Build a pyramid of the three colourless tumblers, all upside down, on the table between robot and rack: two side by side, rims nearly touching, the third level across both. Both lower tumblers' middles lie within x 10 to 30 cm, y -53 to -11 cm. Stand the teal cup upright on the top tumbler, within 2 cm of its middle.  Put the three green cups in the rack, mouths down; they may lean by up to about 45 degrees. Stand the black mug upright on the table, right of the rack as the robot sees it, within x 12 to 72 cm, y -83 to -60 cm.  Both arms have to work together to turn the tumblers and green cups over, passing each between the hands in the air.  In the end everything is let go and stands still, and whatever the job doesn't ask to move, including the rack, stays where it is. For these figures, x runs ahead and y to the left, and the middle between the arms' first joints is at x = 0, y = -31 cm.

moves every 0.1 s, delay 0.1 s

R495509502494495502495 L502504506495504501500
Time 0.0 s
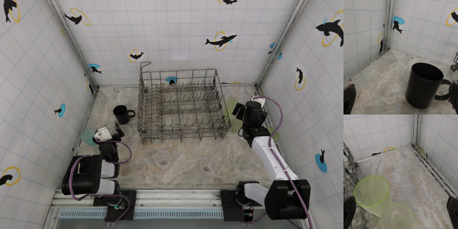C555 R593683387532542585592507461096 L414701376471501596594482529096

R491517503488491504495 L503508511491509502500
R490521507482487506490 L504507517487514504500
R491515510480485507490 L506501522486518506500
R492507513481485507490 L509501523484521507500
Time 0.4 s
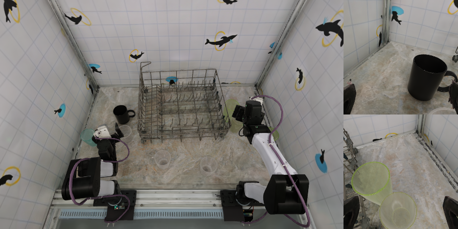C555 R592689388525555580594506466085 L412704379476509597596486525096

R492506512482484506490 L512505522481523507500
R493509511481484506490 L512509519479524507500
R494512510480484506490 L513508517479525507500
R494512509479484506490 L511506515480525506500
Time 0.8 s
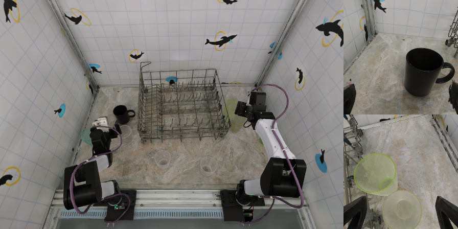C555 R592691393512570571597507477070 L413705386492525596599494510096

R493513507479484506490 L511504514481525506500
R494510507481484506490 L511508512479525505500
R496507508482485505490 L512513510477525505500
R500504513487487503490 L512515507477525504500
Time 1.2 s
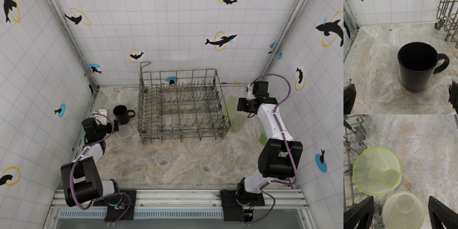C555 R592694399500582557599509488055 L413704392509542590600500490096

R502503518492489501490 L511515504477524504500
R500503510495492500491 L510514501477524503500
R499501503497494501495 L510513499477524503500
R498499498498496501500 L509511497477524503500
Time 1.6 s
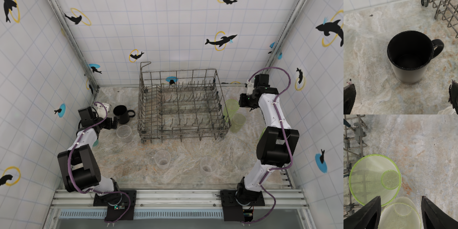C555 R594695404495586550600509495041 L414707396523561576595501470096

R498496499 L509510495477523502500
R499496500 L508506497478523503500
R499496501 L507502499479523503500
R499497501 L506500500483522503500
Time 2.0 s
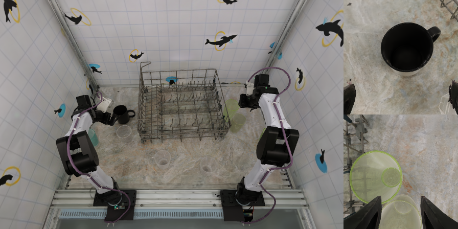C555 R593695404494587549600509497041 L413708400532575558588500452096

L506500499486519502500
L507502496488516502500
L508503496489513501500
L508503494492510500500
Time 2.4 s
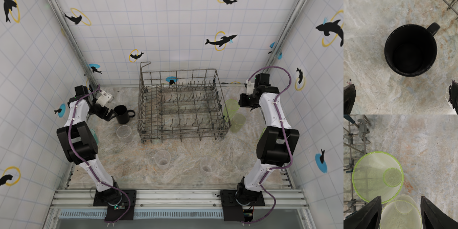C555 R593695404492587549600510498041 L412707404536582545579498439096

L507504495493508500500
L507506497493508501500
L505505502494508501500
L506506503494508501500
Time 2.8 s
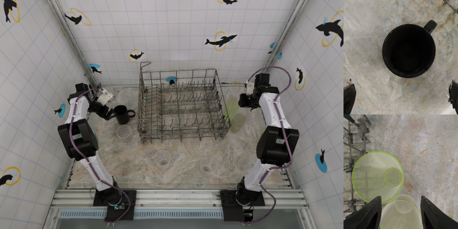C555 R593695404492587549600510498041 L412707405537584540575498434096

L505506500494507501500
L505504496494505500500
L505503494495504500500
L505502494496503499500
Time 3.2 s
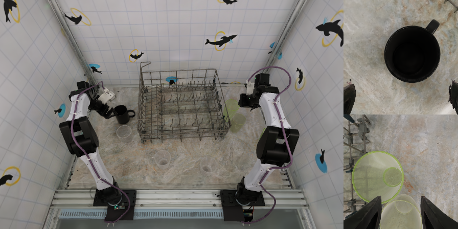C555 R593695404492587549600510498041 L412708407538585536572498431096

L505502495496502499500
L505502496496502499500
L505502497497502499500
L503502497
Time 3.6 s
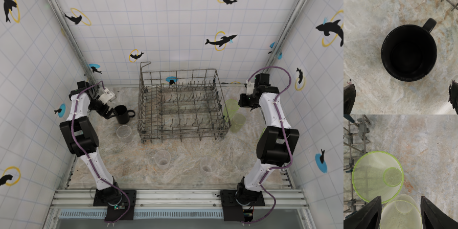C555 R593695404492587549600510498041 L413708406538586534571496430096

L502502497
hold
hold
hold
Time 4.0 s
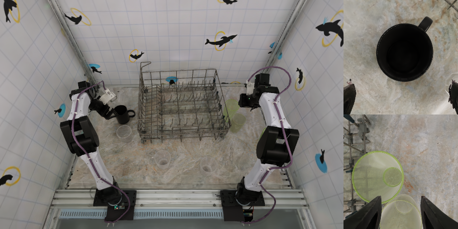C555 R593695404492587549600510498041 L414709405539586532570495429096

hold
R501506509503500499500 L500510505503500501500
R502513518505500499500 L500520510505500502500
R501524521505501499500 L502533507503500501500
R499535519 L502538504502499501500
R498531511 L500528505
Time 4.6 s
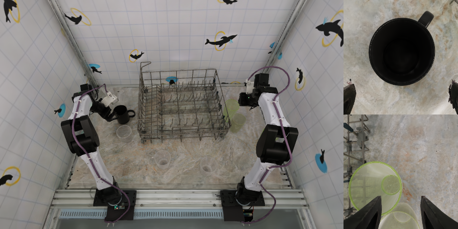C555 R594697408493585552600509499041 L415715405540586531570494429096

R498527511500501500500 L503524509502499501500
R498524511 L506520513
R497522508499501500500 L506517511
R496525504497501500500 L508514511501498500500
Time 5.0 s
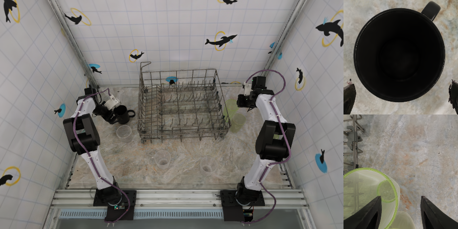C555 R594704411493585553600509499041 L417722405540586531569494428096

R495525501496501500500 L507509513500497500500
R494524501496501500500 L508506514501496500500
R494521500497500500500 L505502514502497500500
R494517499 L503497515503497501500
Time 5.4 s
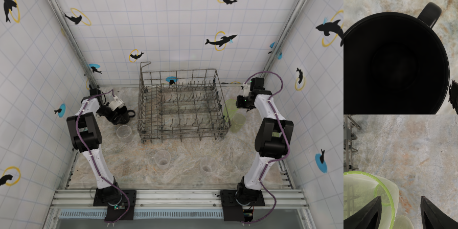C555 R595708413493586551600510498041 L420726407540587528568492428096

R494513498 L503496515503497500500
R494512497 L504497515503497500500
R494512497 L505497514503497500500
R495510497 L505498514503497500500
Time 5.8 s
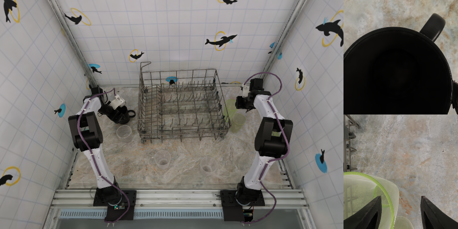C555 R594710413492586550600510498041 L422726409540587529569492428096

R497505499 L504498514503497500500
R500503500 L502497512503497500500
L501497511503498500500
L499497509503498500500
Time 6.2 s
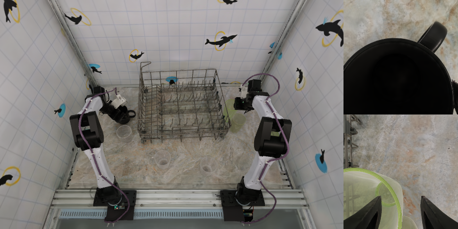C555 R593712412492586550599510499041 L423726410540587529569492428096

L499497509503498500500
L499497508503498500500
L499497508503498500500
L499498508503498500500
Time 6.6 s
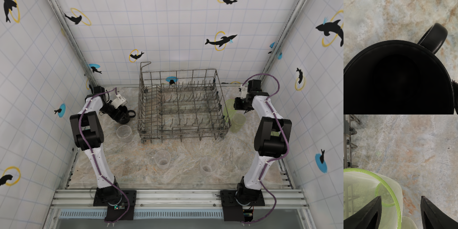C555 R593712412492586550599510499041 L423726410540587529569492428096

L499498507
L499498505
L499499503
hold
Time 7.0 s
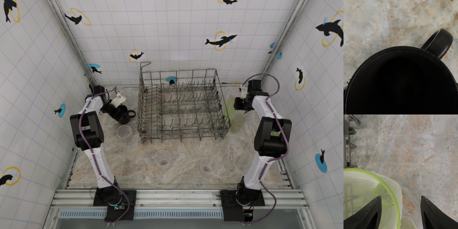C555 R593712412492586550600510498041 L423725412539586532570494429096

hold
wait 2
R500500500500500500495 L500500500500500500495
R500500500500500500495 L500500500500500500495
R500500500500500500490 L500500499500500500490
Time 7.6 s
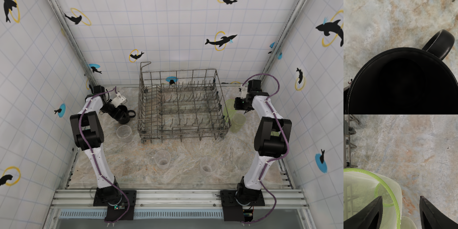C555 R593712412492586550600510498037 L423725413539586532570494429093

R500500500500500500490 L500500499500500500490
R500500500500500500490 L500500500500500500490
R500500500499500500490 L500500499500500500490
R500500500499500500490 L500500499500500500490
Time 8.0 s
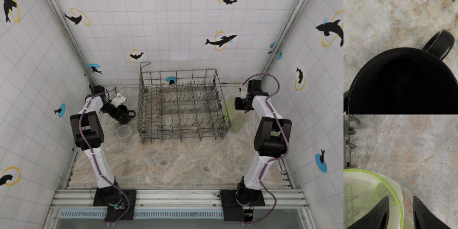C555 R593712412492587550600510498023 L423725413539586532570494429080

R500500500500500500490 L500500499500500500495
R500498500500500500492 L500500499500500500495
R500498500500500500493 L500500500500500500495
R500498500500500500495 L500500499500500500505
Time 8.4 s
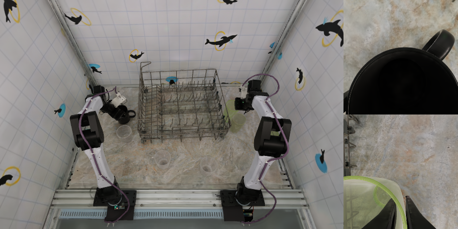C555 R593712412492587549600510498010 L423725413539586532570494429080

R500498500500500500495
R499498500500500500495
R504496497497500502505 L502492493496500499500
R509495495494500503500 L503484487493500499500
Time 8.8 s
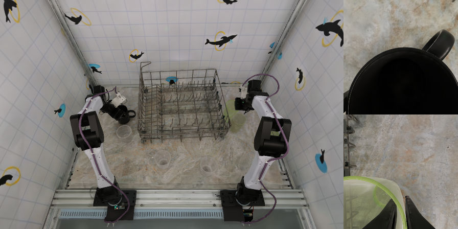C555 R593712412493587549600510498009 L423725413539586532570494429080

R509478496494499505500 L501469484493500499500
R508460497497499507500 L500454485495500499500
R510439498503499512500 L496442482
R510427498506498518500 L492433479501500499500
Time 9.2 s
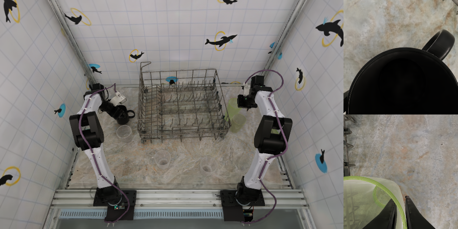C555 R596706413491589545599512495009 L423720410539588527571490430080

R510426493508499523500 L491427471503501500500
R509428488510499526500 L488422464505501500500
R499455486506498521500 L491434471506501500500
R489460483505497522500 L495437467507502501500
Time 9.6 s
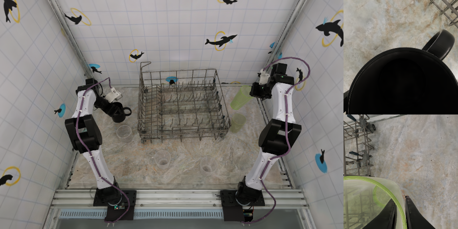C555 R605684412481582554596527493009 L420707405538588527572490431080

R484457480507497524500 L499441463506503501500
R474450478510497527500 L502444455506503500500
R469447474512498528500 L504448449506502500500
R468449475512497524500 L505458454505502500500
